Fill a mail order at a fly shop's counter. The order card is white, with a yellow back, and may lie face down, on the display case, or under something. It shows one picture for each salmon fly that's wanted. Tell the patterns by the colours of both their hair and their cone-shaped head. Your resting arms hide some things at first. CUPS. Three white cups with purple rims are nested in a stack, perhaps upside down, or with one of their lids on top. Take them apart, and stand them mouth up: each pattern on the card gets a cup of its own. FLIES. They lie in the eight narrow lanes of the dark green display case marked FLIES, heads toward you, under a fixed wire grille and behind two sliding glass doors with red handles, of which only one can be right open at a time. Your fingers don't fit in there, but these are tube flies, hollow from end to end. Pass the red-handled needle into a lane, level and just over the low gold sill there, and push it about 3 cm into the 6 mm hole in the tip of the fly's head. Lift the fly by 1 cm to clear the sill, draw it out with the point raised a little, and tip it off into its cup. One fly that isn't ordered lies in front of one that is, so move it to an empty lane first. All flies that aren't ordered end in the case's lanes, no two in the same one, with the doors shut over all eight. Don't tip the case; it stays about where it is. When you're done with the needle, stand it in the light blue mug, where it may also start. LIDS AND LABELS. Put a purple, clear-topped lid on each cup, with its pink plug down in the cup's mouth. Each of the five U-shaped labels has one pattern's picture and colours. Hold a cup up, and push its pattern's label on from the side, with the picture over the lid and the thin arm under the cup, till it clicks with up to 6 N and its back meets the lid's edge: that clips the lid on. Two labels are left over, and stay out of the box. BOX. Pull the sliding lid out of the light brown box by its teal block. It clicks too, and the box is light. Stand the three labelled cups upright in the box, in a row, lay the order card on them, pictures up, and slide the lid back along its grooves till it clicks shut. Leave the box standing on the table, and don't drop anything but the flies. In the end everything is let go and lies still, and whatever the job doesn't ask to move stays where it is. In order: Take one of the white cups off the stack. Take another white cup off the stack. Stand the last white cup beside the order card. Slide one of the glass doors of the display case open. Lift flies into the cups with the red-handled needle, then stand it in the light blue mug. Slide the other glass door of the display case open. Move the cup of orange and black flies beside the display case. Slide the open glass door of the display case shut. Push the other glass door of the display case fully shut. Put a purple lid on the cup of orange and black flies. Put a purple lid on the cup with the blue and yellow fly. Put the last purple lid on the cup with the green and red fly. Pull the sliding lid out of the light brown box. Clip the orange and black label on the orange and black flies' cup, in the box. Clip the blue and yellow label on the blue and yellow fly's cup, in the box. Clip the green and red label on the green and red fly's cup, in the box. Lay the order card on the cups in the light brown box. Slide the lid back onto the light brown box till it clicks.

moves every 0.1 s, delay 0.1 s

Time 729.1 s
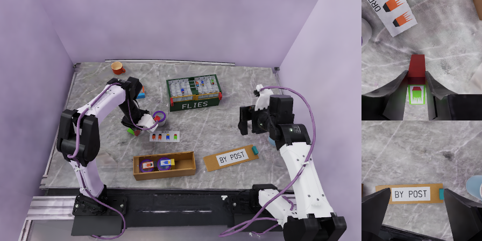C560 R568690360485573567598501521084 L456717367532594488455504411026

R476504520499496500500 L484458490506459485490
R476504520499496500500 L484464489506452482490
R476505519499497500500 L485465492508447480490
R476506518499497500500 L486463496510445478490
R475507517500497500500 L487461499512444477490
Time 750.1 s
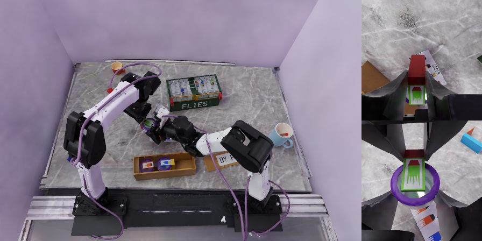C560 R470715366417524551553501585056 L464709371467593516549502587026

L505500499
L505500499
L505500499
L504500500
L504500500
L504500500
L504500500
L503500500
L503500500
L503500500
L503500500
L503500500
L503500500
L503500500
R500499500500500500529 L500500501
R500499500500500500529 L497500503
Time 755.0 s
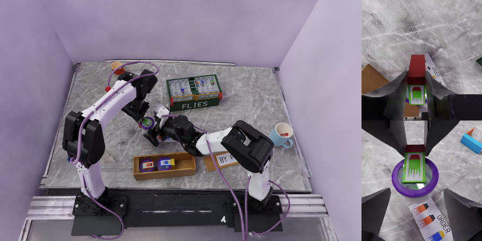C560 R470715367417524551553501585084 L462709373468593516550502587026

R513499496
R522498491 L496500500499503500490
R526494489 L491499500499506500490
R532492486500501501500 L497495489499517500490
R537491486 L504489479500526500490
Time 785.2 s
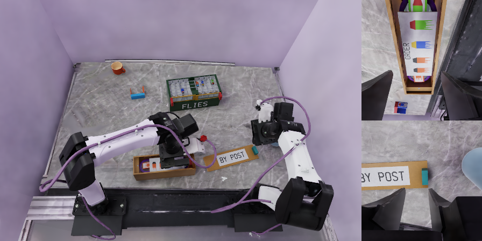C560 R586718354493590543598498520038 L492708328517598505508504400074

R507521498494496498500 L500496500
R506516499496497498500
R506514498496497498500
R505513498496497498500
R504513497495498498500
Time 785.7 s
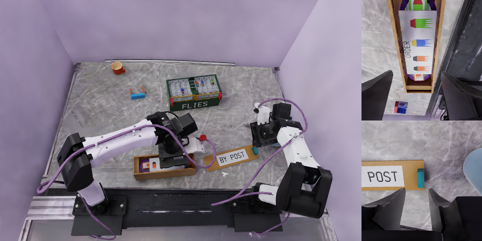C560 R587724354493592538597498522038 L491707328518598506508504400074

R504513497495498498500
R504513496495498498500
R504511496496498499500
R503508496497498499500
R502505496
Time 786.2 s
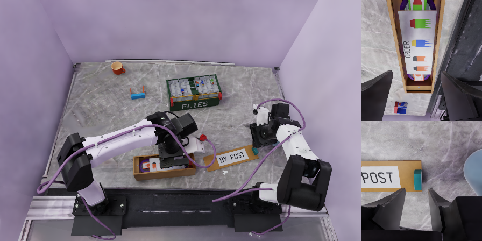C560 R589727354494594535597497523038 L491707328518598505508504400074

R501504496
R500504496
R500504496
R500504496
R500503496
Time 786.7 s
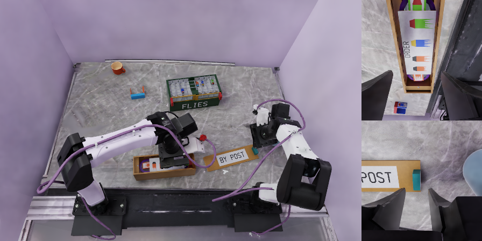C560 R589727354494594534597497524038 L492707328518598505508504400074

R500502497
hold
hold
hold
R499509498
R499517497
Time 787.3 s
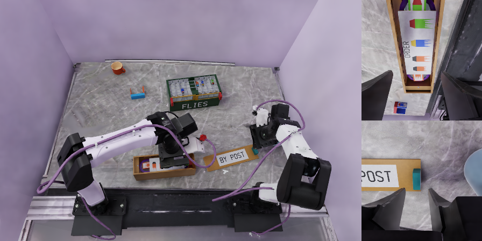C560 R589728353494594533597497525038 L492707328518598505508504400074

R498522497
R499518501
R500512506503500499500
R501509509504500499500
R500508509504500500500
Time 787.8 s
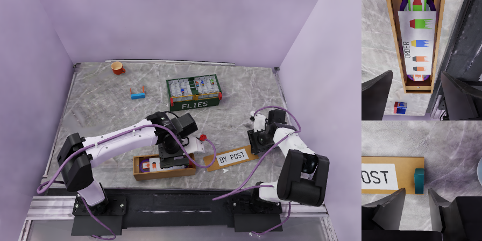C560 R588736351494595530597498525038 L492707328518598505508504400074

R500508507503501500500
R499508507
R499508506
R499506506
R499503506
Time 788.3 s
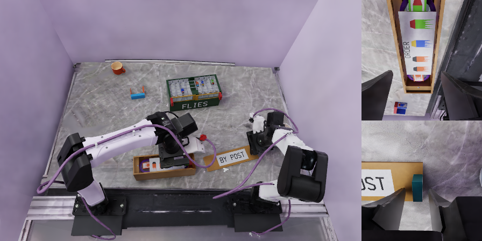C560 R588740351494595531597498525038 L492707328518598505508504400074

R500500506
R499499506
R499499505
R499499504
R499499503
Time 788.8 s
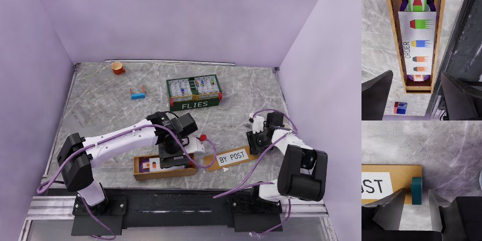C560 R589740352495595532597497525038 L492707328518598505508504400074

R499499502
hold
hold
R500500500500500500463
R500500500500500500463
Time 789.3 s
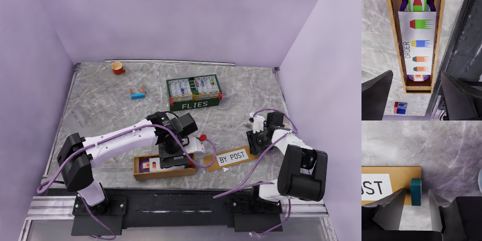C560 R589740352495594533597497524026 L492707328518598505508504400074

R500500500500500500475
R500500500500500500488
R500500500500500500487
R500500500500500500487
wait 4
R500486500 L495502500501500498513
R499472500 L490503500501500496513
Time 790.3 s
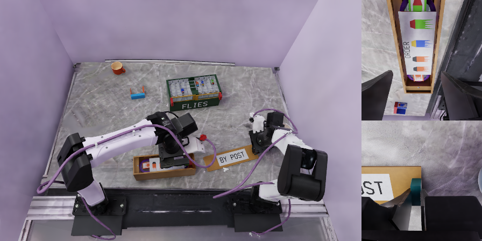C560 R589740352495594533597497524014 L492706328519598506508504400077

R497459495500502500490 L483505499501500493510
R494448492502504499490 L476509496500501492500
R494457491502504499490 L482510496500502494500
R488464480499507499490 L480512496500503491500
R486469472497510499490 L477514496500504488500
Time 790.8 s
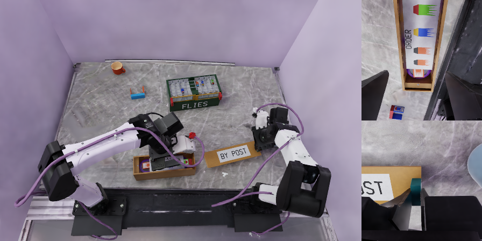C560 R587727350497593536598495520014 L485706328529595509512506401087

R488474476497509499490 L478516496500503490500
R490473479499509499490 L478512495501504488500
R493476484499509499490 L484511496501505487500
R493479485498508499490 L482515494500506489500
R495482490499506499490 L482514496500505490500
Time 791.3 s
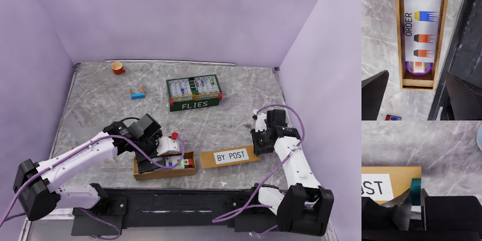C560 R583721343501594533599495512014 L475708327542590511515506401087

R498486495500504499490 L488512495500506491500
R500489499 L490513495499506493500
R500490501 L492513494498506494500
R500490502 L496512494498506496500
R500490503 L496512494498505496500
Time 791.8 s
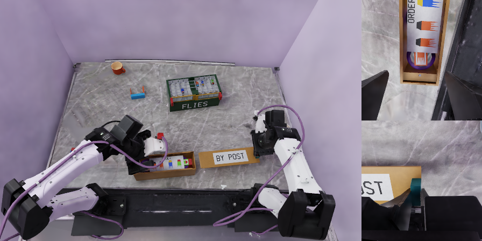C560 R583719340502595531600495507014 L468709327551585513515506401087

R500491503 L495511494498505496500
R499493502 L493512494498504496500
R499497500 L494512494498504497500
L497512493498505498500
L500512493497505499500
